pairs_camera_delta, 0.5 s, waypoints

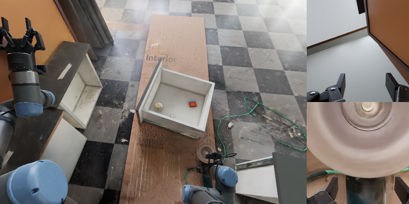R 327 417 953, 1 31 95, 100 2 -2, 82. L -459 -273 515, -9 -99 -6, -96 10 -24, 61. Camera 1091, 0 -50 -87

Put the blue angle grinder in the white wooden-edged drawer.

R: position x=+0 y=-1 z=+4 rotation rx=+0.3 ry=-0.2 rz=+0.1 grip=-61 | L: position x=+0 y=+0 z=+0 rotation rx=+0.0 ry=+0.0 rz=-0.1 grip=-1
